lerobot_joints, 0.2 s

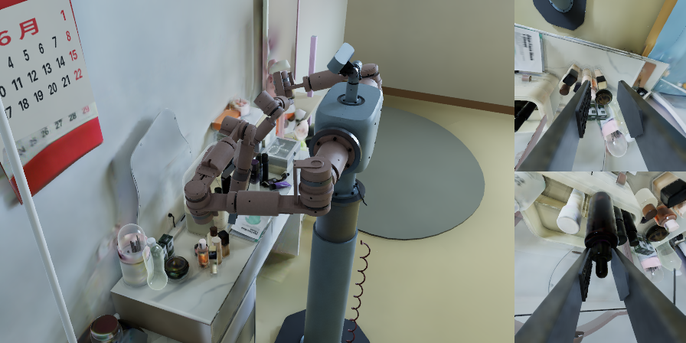R joints -17 106 20 -86 34 98 -117, 443 62 269, 57 23 -79, -38 93 0, 23. L joints 4 75 -14 -110 96 -115 -106, 309 286 254, 13 20 -97, -24 96 17, 31. Camera -254 1454 1335, 31 -77 -56, -93 -37 0
{"right_j1.pos": -17.4, "right_j2.pos": 105.9, "right_j3.pos": 19.6, "right_j4.pos": -86.1, "right_j5.pos": 34.1, "right_j6.pos": 97.9, "right_j7.pos": -116.6, "right_grip.pos": 27, "left_j1.pos": 3.7, "left_j2.pos": 75.1, "left_j3.pos": -13.8, "left_j4.pos": -110.5, "left_j5.pos": 95.7, "left_j6.pos": -115.4, "left_j7.pos": -106.1, "left_grip.pos": 38}

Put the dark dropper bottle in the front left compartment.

{"right_j1.pos": -17.3, "right_j2.pos": 105.6, "right_j3.pos": 19.7, "right_j4.pos": -84.1, "right_j5.pos": 33.6, "right_j6.pos": 96.0, "right_j7.pos": -118.2, "right_grip.pos": 20, "left_j1.pos": 3.7, "left_j2.pos": 75.1, "left_j3.pos": -13.8, "left_j4.pos": -110.5, "left_j5.pos": 95.7, "left_j6.pos": -115.4, "left_j7.pos": -106.1, "left_grip.pos": 36}
